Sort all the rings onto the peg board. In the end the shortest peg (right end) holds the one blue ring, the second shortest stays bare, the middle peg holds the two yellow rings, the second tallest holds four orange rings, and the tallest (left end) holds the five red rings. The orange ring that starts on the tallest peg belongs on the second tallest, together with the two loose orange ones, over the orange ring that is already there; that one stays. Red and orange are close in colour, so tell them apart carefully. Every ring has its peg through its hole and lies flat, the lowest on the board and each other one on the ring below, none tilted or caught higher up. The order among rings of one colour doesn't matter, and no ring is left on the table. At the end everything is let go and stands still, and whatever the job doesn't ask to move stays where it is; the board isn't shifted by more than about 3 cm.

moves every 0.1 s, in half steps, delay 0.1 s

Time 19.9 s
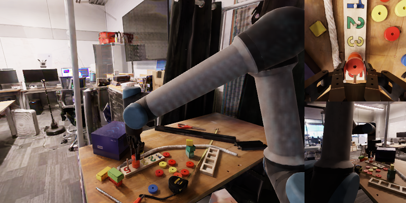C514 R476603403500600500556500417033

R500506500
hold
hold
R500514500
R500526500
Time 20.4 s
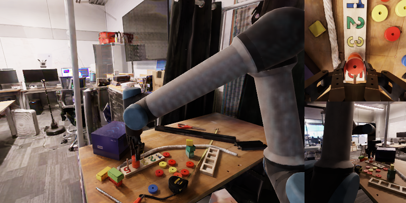C514 R476603403500600500556500417033

R500526500
R502518500
R500508500500500500517
R502506500500500500517
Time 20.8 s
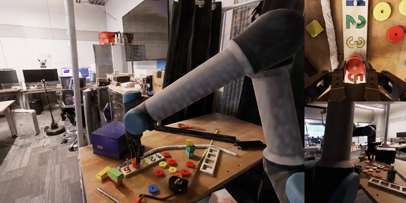C514 R476607403500600500556500417033

R500502500500500500517
R500502500500500500511
hold
hold
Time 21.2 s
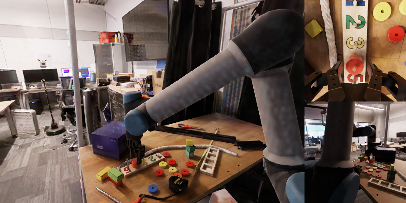C514 R476607404500600500556500417050

R500476500500494500500
R502454500500488500500
R539448486500474500500
R576462473502464500500
R619478455502454502500
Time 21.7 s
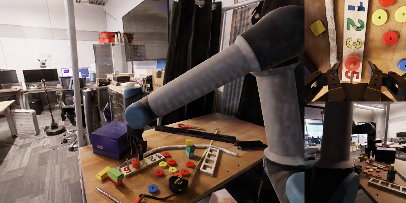C514 R483601401501600500567499426050

R633486450500452502500
R644492447500450502495
R641494449500452500495
R623514456500456500500
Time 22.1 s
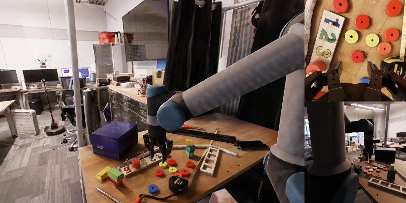C514 R508600392500600500586500450045

R603534462500458500500
R560546478500472502500
R529544490500484502500
R504526498
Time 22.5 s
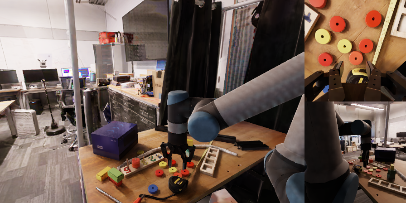C514 R521607387500600500594500467045

R502512498
hold
hold
R502514500
R502528500
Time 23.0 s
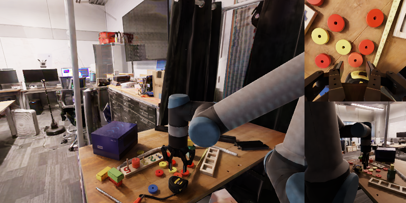C514 R521609387500600500595500468045

R502540500
R500540498
R500528498
R500516498
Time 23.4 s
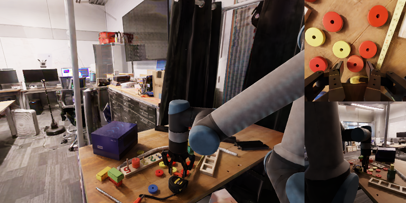C514 R521615387500600500595500468045

R500504500500500500460
R500500500500500500460
R500498500500500500460
R500500500500500500467
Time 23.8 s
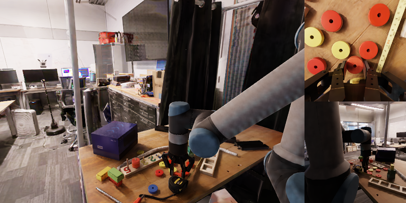C514 R521616387500600500595500468033

R500500500500500500467
R500500500500500500467
R498472500
R496446502
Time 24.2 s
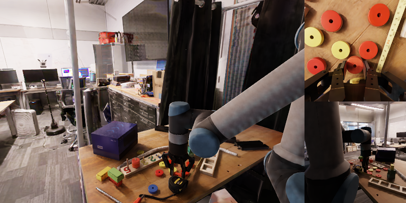C514 R521615387500600500595500468033

R471404510500508500490
R449384519500516500490
R404402534500530500490
R377438542502540500490
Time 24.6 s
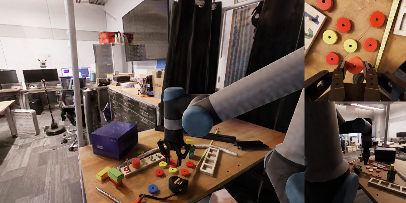C514 R513597390500600500592499460033

R355478551500548500490
R355490551500550502490
R367502546500550500490
R381504541500550500490
